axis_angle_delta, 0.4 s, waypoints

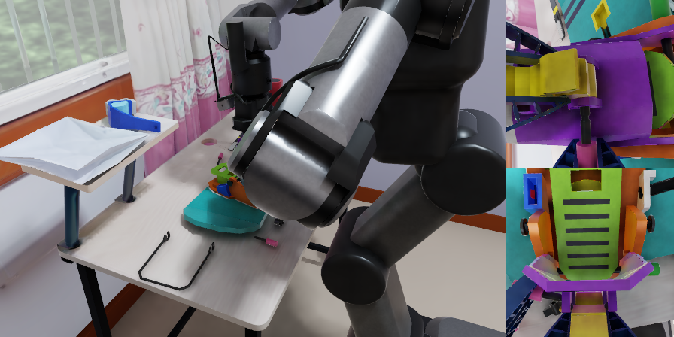R 279 1 137, -9 2 -100, -23 -97 0, 20. L 302 43 104, 50 -72 -48, -54 17 -83, 11. Camera -64 816 601, 35 -79 -50, -91 -41 0

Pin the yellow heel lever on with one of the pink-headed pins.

right position: 0.0 0.0 0.0; rotation: 0.73 0.26 0.63 0.5; gripper: 1.4
left position: -0.3 0.3 0.4; gripper: 0.0
